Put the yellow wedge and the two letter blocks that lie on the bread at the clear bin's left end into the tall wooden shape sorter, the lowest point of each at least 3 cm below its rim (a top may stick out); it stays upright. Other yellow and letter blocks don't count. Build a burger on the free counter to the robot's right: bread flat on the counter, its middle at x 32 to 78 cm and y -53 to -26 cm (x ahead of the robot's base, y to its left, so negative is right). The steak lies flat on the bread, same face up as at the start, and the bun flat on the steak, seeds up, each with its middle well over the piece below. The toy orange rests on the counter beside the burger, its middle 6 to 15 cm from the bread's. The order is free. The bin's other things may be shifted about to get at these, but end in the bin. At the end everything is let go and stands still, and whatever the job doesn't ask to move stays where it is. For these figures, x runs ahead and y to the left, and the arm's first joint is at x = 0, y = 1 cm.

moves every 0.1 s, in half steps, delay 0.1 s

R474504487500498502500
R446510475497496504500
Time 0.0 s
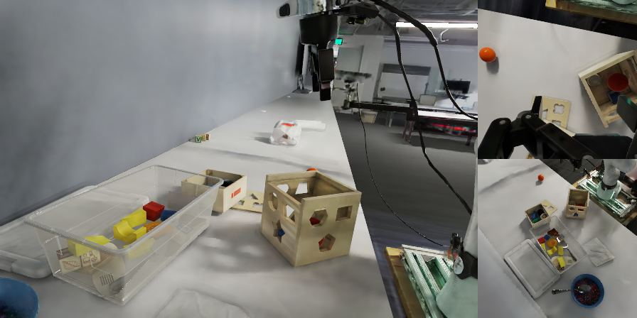C517 R549517420523597513496514401088e645450368

R420514464496496507500
R429510470497498505500
R423510468497500505500
R415508467495500507500
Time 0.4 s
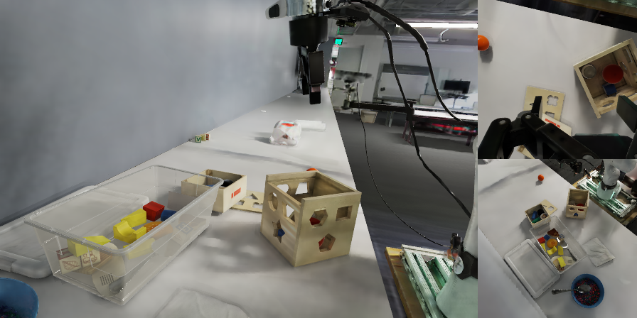C517 R542519416521597513499513401088e641449369

R404508461494498509500
R424504471495500507500
R421506468495500507500
R415508465495500507500
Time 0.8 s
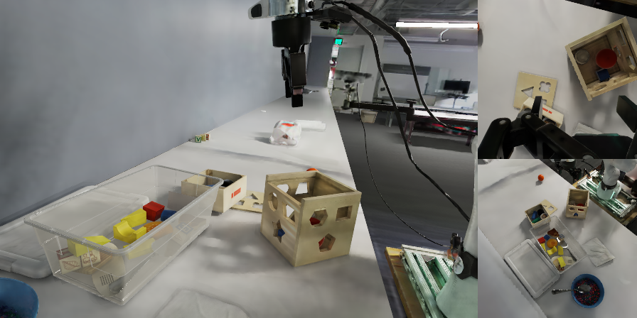C517 R532521411518598511501511401088e635449371

R404508461494498509500
R425506469496500507500
R421506468495500507500
R415508465495498507500
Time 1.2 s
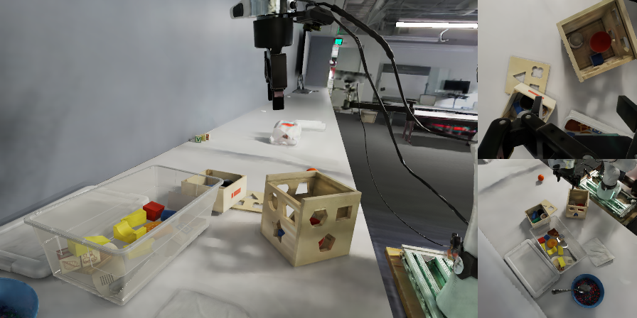C517 R521522407515598510502510401088e628448372

R404508459494498509500
R423506466495500507500
R419508466495500507500
R415508465495498507500
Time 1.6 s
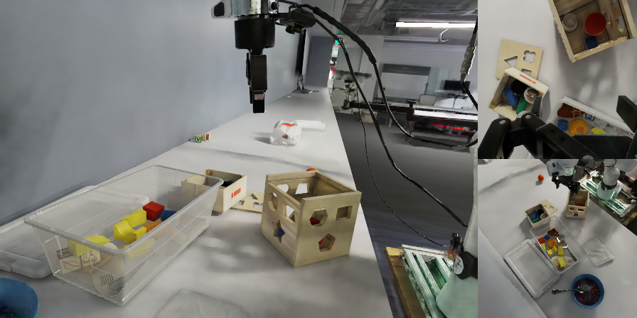C517 R511524402513599509504508400088e621449373

R404508459492498509500
R423504466495500507500
R419506466495500507500
R413506464492498509500
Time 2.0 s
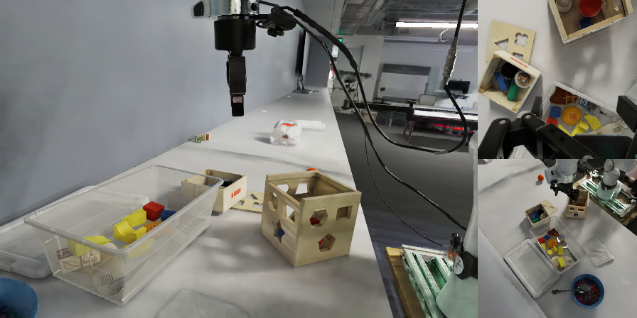C517 R501526397510599507506507400088e613450374

R402508458492498509500
R423506466493498507500
R419508466493498507500
R414508463493498507500
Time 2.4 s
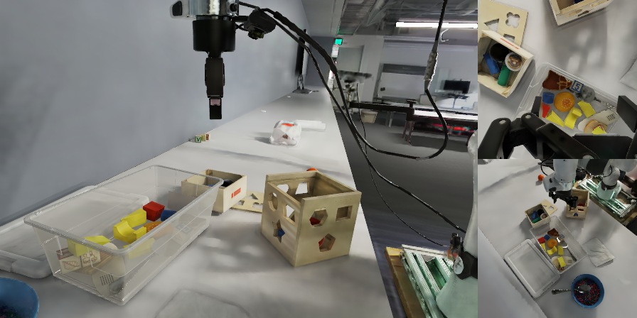C517 R491528393507600505508505400088e606452375

R408506459492498509500
R421506464495500507500
R427506467495500507500
R434504473495500505500
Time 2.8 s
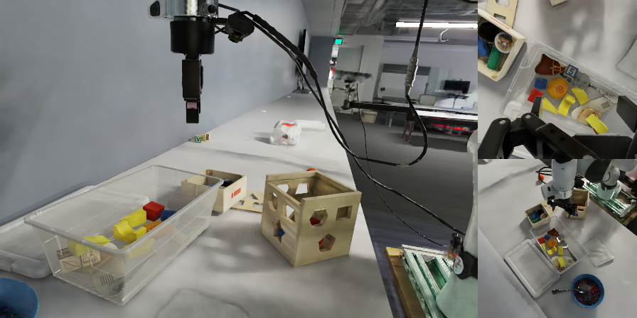C517 R481530388505600504510503401088e598455376

R440500476495500505500
R445500477495500505500
R453498479493502505500
R461498480493502505500
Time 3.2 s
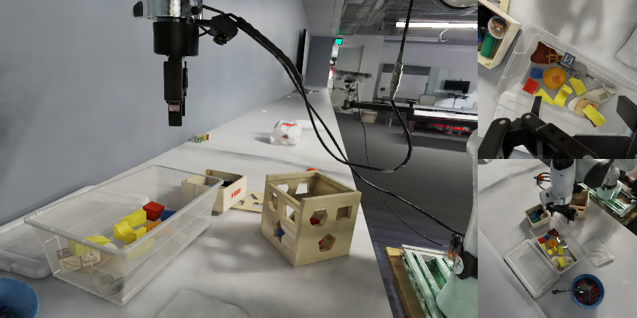C517 R475531385503600503512502401088e593457376

R465498483495502505500
R469496484495502503500
R469498482
R469498482495500503500
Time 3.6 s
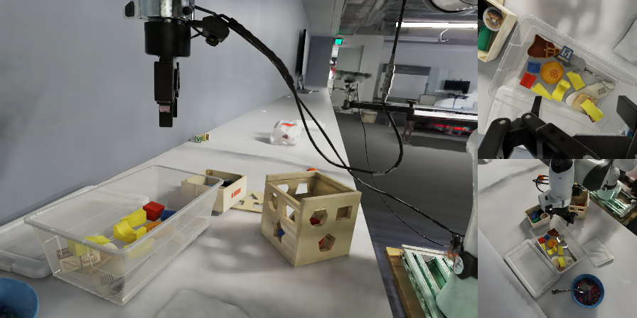C517 R471531384502600502512502401088e590459376

R474498485
R480496488
R485494491
R489494492
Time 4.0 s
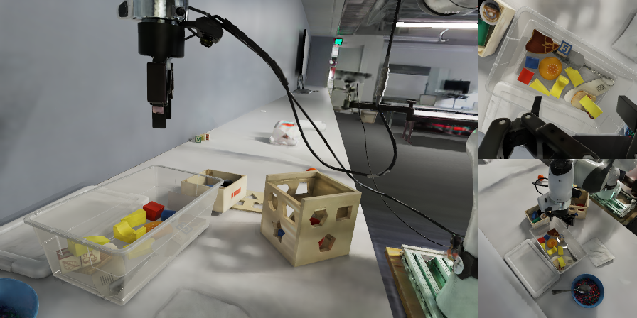C517 R469532383502600501513501401088e588460376

R491494492
R491494492
R493494493
R497496495
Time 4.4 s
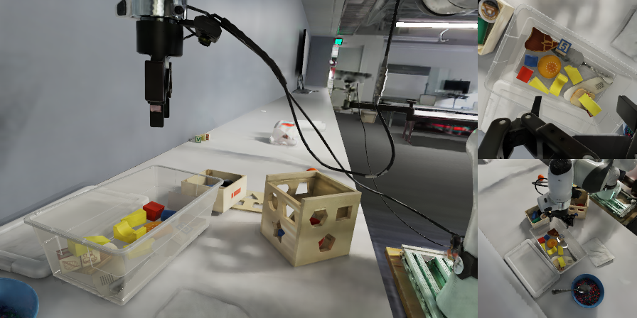C517 R468531383501600501512501401088e588460376

hold
hold
hold
hold
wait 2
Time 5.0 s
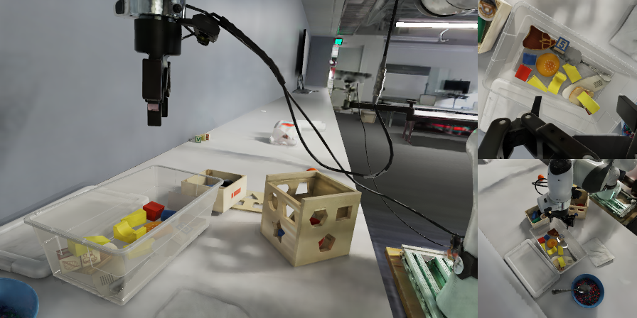C517 R467531382501600500512500401088e587460376

hold
hold
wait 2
R499512506500486500460
R497522514500470500460
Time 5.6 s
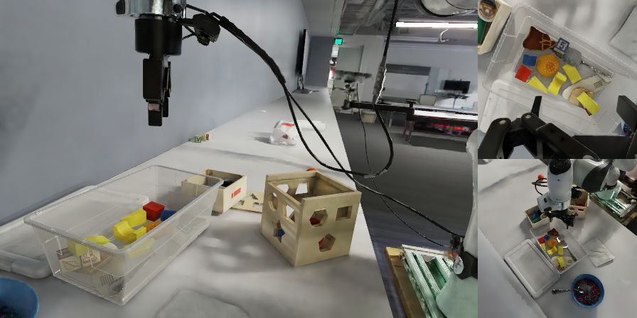C517 R468531382501600500512500401087e587461377

R498534520498456500460
R497540526498448502466
R495544526498444502474
R493546525497444504483
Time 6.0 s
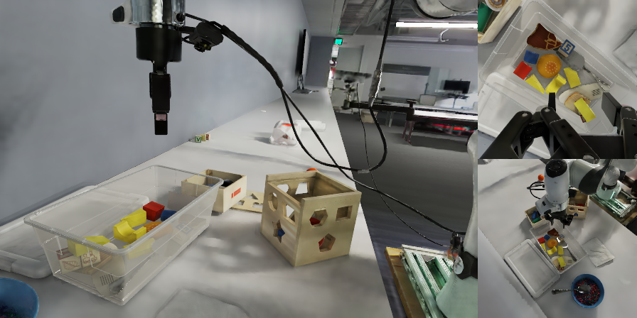C517 R468534385503600499530498405054e586461378

R494546521497442504493
R494544521497442504500
R496544522499442504500
R494544521499442504500
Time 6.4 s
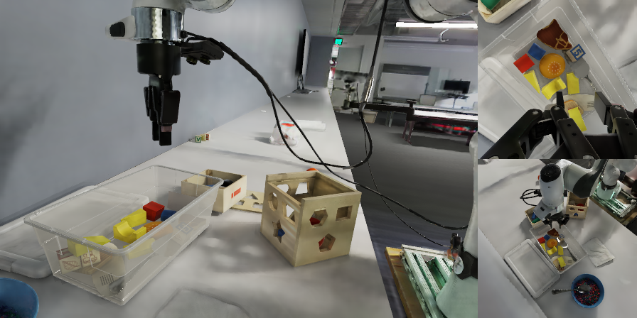C517 R467540388504600498554496416042e584463379

R495544524499442504500
R495544524499442504500
R495544526501442504500
R495544526501442504500
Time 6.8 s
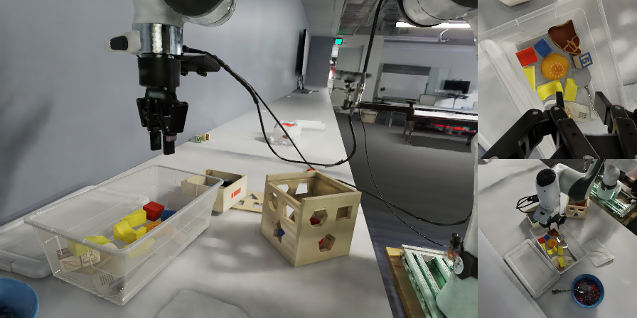C517 R467546391505600497575494434042e583464381

R495546527501442504500
R494546529504442503500
R494550529504440503500
R494554531505440503500
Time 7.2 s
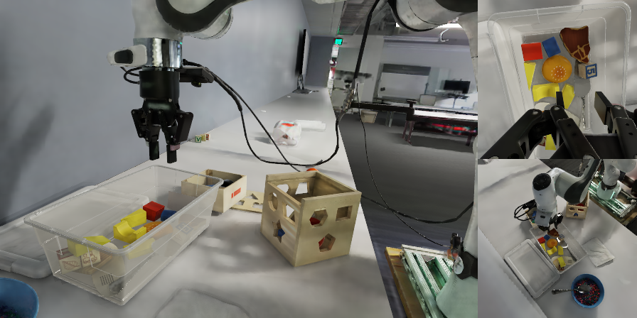C517 R466551394506600496589493456042e581466383

R494572531505440503500
R493586533505442503500
R495570526507456504500
R496578520507470505500
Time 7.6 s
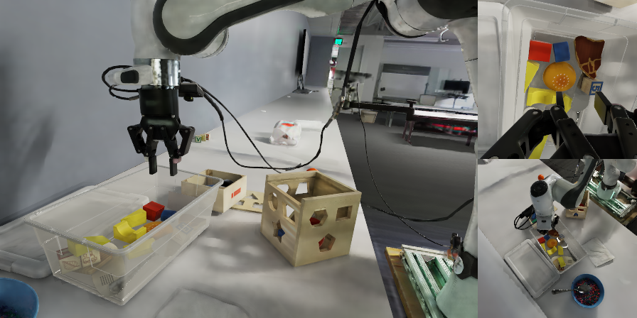C517 R466560397508600496598492480042e578468385

R497580514507480505500
R500584510507486505500
R502572511507488504500
R502562511507490504500
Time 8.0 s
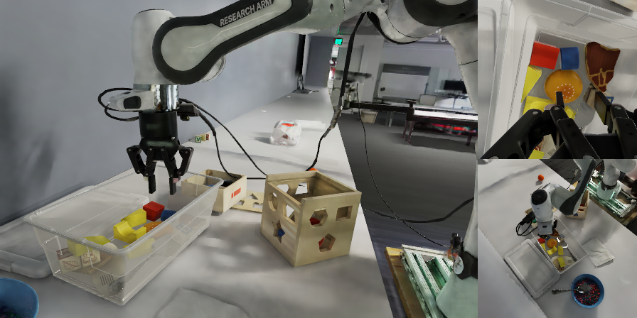C517 R465572398507600496599492487042e575471387

R502552511507490504500
R500546510507490505500
R502540511507490505500
R502534511507490505500
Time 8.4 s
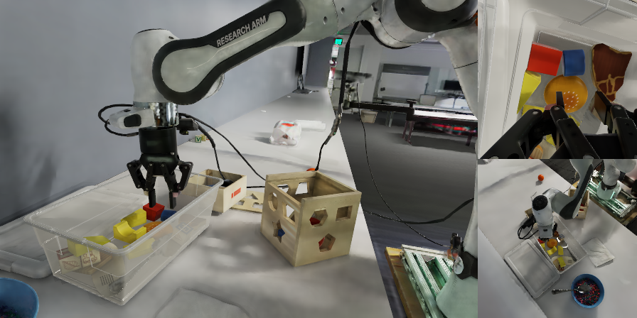C517 R465579398508600496599492487042e573473387

R502530511507490505500
R502526511507492504500
R502526513507492504500
R502526513507492504500
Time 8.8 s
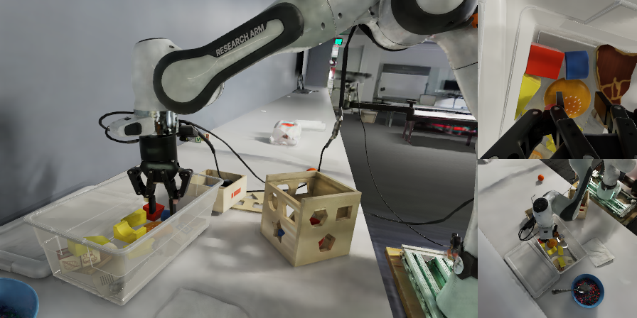C517 R465582397508600496599492487042e573474388

R500526512507492505500
R500520512507492505500
R502516513507492505500
R502510511507492504500
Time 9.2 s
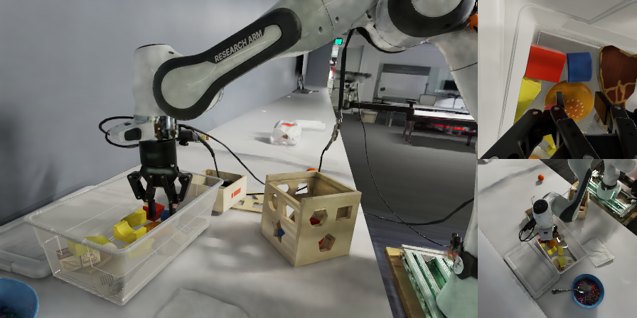C517 R465585398508600496599492487042e572475388

R504508511507492504500
R502508511507492504500
R502508511507492504500
R502506509507492504500
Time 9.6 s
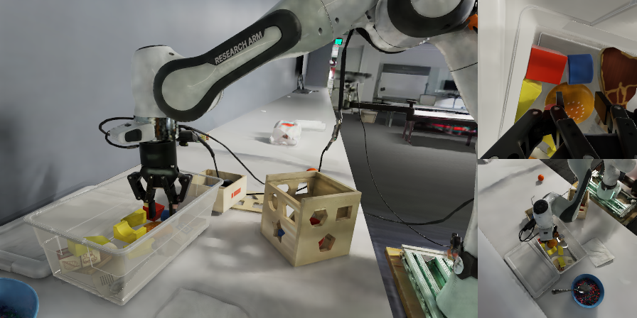C517 R465585398507600497599493488042e572475388

R505504505505494503500
R504498501
R504494499
R504492499
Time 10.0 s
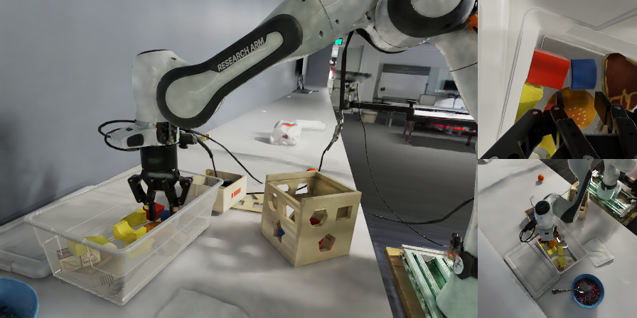C517 R465587399506600499599494491042e572475388

R504492501
R504494501
R504498503
hold
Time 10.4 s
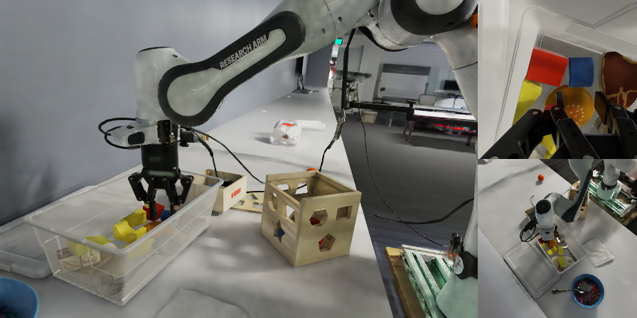C517 R465586399505600500599495491042e573474388

hold
hold
hold
hold
